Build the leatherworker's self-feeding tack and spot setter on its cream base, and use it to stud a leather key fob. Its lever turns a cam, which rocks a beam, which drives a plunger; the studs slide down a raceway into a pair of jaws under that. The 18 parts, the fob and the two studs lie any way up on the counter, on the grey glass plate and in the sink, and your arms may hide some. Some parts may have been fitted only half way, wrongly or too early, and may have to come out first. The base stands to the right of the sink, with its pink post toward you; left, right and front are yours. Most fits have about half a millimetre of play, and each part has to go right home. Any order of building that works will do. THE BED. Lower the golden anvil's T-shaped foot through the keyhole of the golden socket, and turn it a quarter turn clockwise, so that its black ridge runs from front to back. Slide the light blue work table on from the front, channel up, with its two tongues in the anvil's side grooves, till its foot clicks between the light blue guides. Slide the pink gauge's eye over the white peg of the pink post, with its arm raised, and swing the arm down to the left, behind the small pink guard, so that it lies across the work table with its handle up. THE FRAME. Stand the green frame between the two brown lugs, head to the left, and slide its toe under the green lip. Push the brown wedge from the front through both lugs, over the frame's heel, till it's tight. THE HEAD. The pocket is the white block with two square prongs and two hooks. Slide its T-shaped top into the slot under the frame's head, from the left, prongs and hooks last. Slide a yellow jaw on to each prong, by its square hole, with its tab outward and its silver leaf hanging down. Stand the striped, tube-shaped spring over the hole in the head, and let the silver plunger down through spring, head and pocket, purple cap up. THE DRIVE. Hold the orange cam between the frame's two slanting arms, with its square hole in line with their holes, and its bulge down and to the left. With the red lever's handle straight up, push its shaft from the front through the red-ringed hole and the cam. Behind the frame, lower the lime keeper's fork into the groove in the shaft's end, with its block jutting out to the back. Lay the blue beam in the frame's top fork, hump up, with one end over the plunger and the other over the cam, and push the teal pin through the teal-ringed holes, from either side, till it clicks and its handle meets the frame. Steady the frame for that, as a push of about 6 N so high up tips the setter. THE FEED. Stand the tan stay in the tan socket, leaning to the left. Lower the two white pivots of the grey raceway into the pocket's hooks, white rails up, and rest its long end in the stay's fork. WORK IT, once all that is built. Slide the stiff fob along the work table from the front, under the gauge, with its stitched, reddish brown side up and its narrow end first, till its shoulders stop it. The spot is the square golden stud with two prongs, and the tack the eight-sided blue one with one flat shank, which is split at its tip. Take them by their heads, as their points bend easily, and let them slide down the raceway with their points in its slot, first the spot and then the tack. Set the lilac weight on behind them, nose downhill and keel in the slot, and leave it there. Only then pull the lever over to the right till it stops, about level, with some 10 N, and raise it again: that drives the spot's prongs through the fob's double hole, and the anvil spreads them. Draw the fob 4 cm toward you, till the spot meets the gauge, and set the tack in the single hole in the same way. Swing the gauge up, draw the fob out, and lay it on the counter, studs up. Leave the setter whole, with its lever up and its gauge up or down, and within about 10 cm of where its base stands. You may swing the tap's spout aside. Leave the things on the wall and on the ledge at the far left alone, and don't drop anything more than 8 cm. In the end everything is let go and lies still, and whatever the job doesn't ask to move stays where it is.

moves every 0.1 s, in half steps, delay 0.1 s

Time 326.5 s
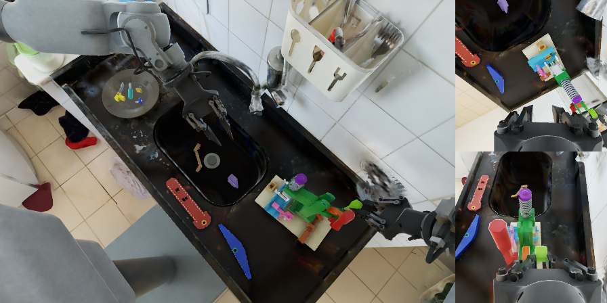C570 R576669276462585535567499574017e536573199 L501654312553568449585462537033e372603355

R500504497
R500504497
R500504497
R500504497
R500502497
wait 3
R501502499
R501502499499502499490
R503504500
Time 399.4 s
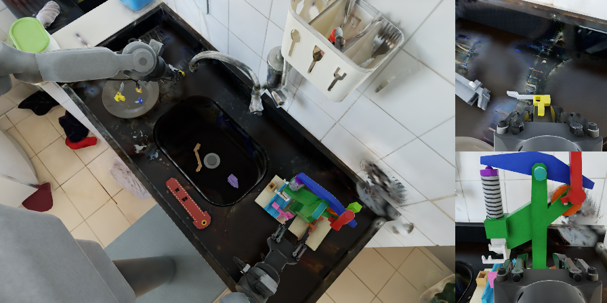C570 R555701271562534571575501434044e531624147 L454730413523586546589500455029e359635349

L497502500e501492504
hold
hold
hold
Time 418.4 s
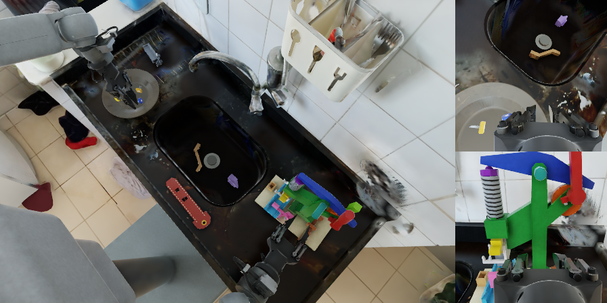C570 R555701271562534571575501434044e531624147 L420715371532589469482473405023e335617340

L466502526510508505500
L465504527511508506500
L453506538517514506500
L446506539517514506500
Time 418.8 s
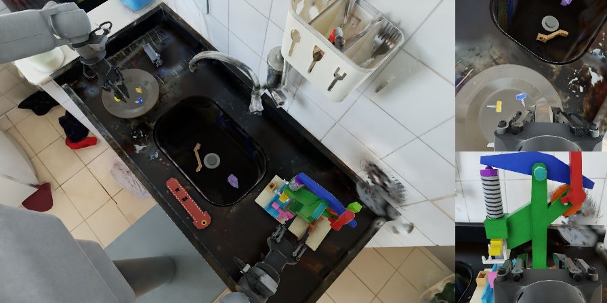C570 R555701271562534571575501434044e531624147 L411716378526594476476482405023e333616339

L464504526510508505500
L472504520508506503500
L472504523510508505500
L471502522510508505500
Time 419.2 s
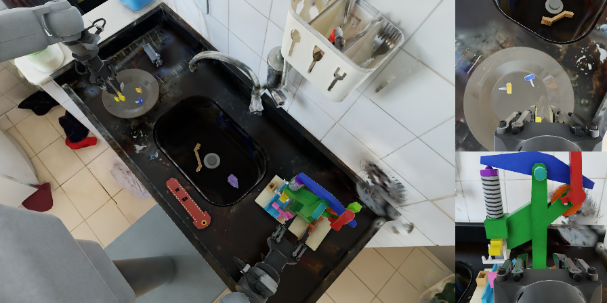C570 R555701271562534571575501434044e531624147 L403717384521596482470489405023e331614337

L480502516507506502500
L481502512506504503500
L487502509504504502500
L488502508504504502500
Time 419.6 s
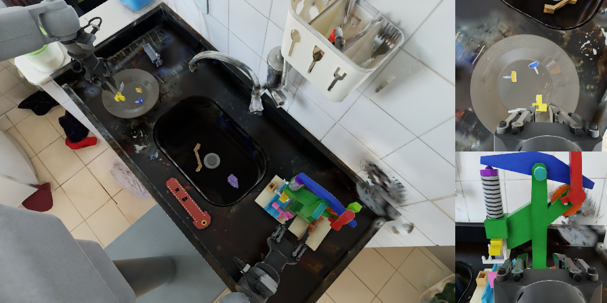C570 R555701271562534571575501434044e531624147 L399717387518597486467493406023e329614336

L487502509
L488502508504504502500
L487502509504504502500
L493502504
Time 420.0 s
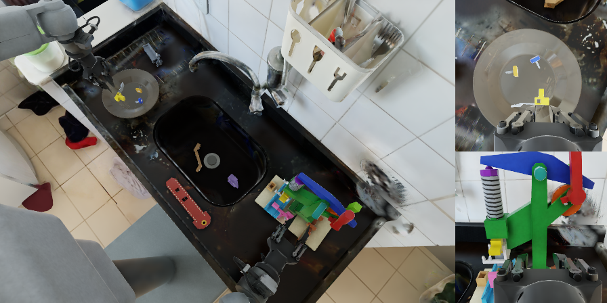C570 R555701271562534571575501434044e531624147 L396717389517598488465495406024e329613336

hold
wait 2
L516516494
L529528487
L530526483499502501500
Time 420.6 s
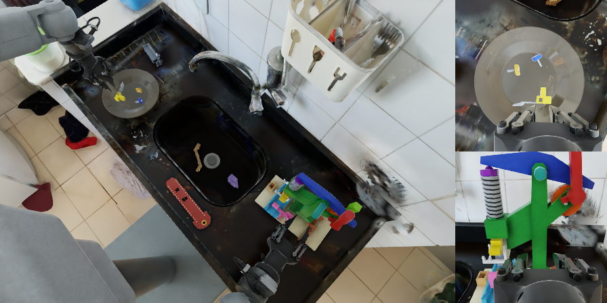C570 R555701271562534571575501434044e531624147 L397719389517598489465496407024e329614336

L519524488
L513524493
L509524492
L507520493
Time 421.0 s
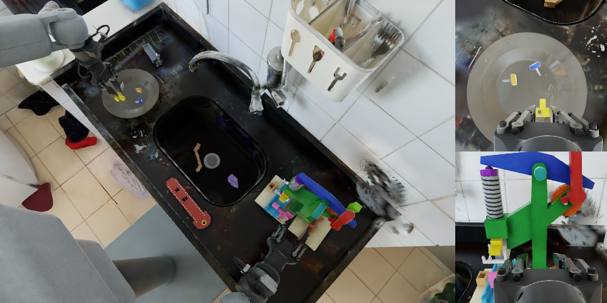C570 R555701271562534571575501434044e531624147 L401724387516598489464495407024e332615338

L506516495
L504514496
L504514499
L503516497
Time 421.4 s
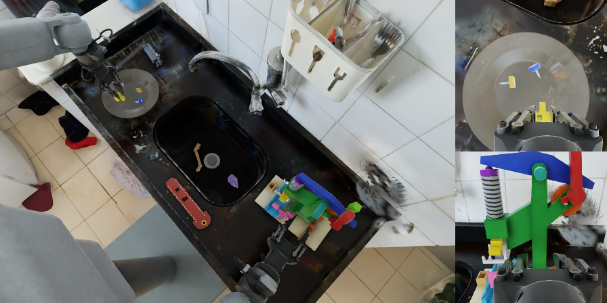C570 R555701271562534571575501434044e531624147 L402726387516598489464495407024e333616339

L503514497
L503508497
L503504497
hold
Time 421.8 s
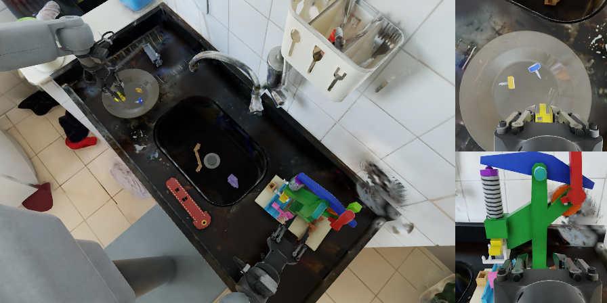C570 R555701271562534571575501434044e531624147 L402728386516598489464495407024e334617340

hold
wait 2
L501500499500500500476
L500500500501500501476
L500500500501500501486
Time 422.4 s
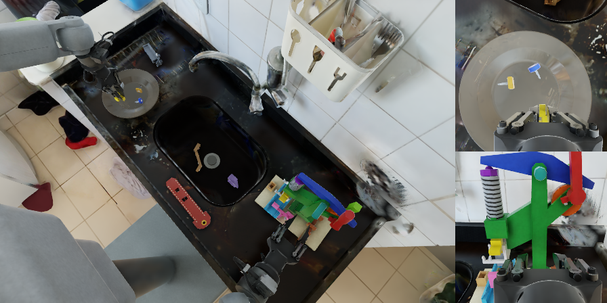C570 R555701271562534571575501434044e531624147 L403729386516598489464495407012e334617340

L500500500500500500491
L500500500500500500491
L500500500500500500491
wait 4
L500492500
L500484500
L501462501
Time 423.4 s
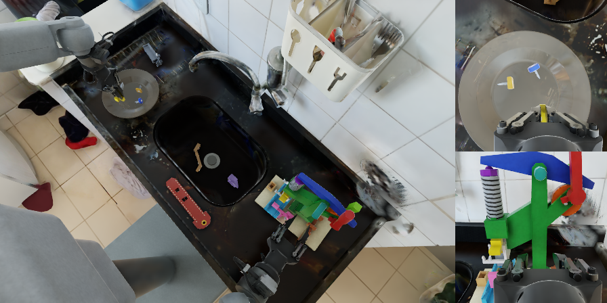C570 R555701271562534571575501434044e531624147 L402728386515598489464495407009e334616339

L504446504
L534448504496496496491
L561460498490494495491
L575464499486492494491
